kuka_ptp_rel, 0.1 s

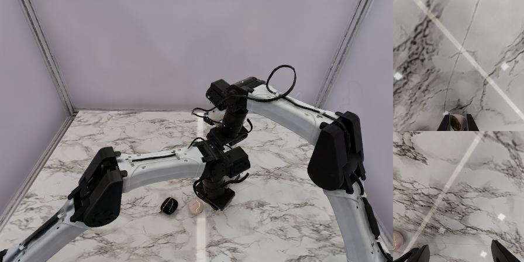R joints 39 129 125 -74 1 3, 384 -101 133, 19 11 -98, 58 -82 2, 66. L joints -64 148 133 -66 -1 -21, 243 -78 23, 11 -14 -98, -67 -74 3, 18. Camera -158 -6 673, 75 -1 -66, 0 -100 2

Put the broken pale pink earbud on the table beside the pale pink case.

R: GRIP(65.8)
L: PTP_REL {A1 -0.06, A2 -0.02, A3 -0.88, A4 0.84, A5 -0.13, A6 0.00}
L: GRIP(15.5)
